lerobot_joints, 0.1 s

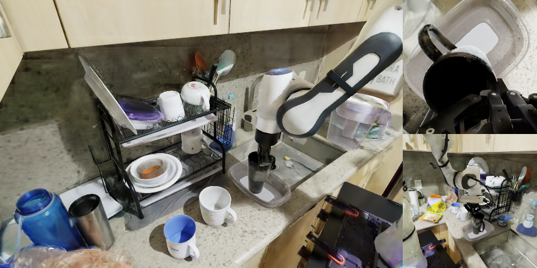R joints -15 -4 20 -151 -2 149 -27, 433 29 310, 3 -4 -100, -55 83 -5, 5. Camera 219 598 791, 56 -65 -52, -76 -65 -1
{"j1.pos": -15.5, "j2.pos": -4.4, "j3.pos": 20.5, "j4.pos": -150.6, "j5.pos": -2.1, "j6.pos": 148.6, "j7.pos": -27.3, "grip.pos": 6}

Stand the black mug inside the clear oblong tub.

{"j1.pos": -15.8, "j2.pos": -5.1, "j3.pos": 20.3, "j4.pos": -152.0, "j5.pos": -3.5, "j6.pos": 149.9, "j7.pos": -26.7, "grip.pos": 0}
